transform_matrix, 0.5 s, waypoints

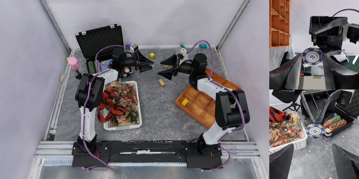R 389 -85 239, 26 97 -1, 97 -26 -1, 70. L 416 -30 230, 13 -99 -2, 2 -1 100, 37. Camera -155 38 960, 49 3 -87, 1 -100 -2
right matrix: 0.013 0.966 0.256 0.389 0.002 -0.256 0.967 -0.085 1.000 -0.012 -0.005 0.239; gripper: 0.070
left matrix: 0.991 0.019 0.130 0.416 0.130 -0.013 -0.991 -0.030 -0.017 1.000 -0.016 0.230; gripper: 0.037

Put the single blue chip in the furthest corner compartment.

right matrix: 0.016 0.967 0.253 0.403 0.007 -0.253 0.967 -0.046 1.000 -0.014 -0.011 0.239
left gripper: 0.027
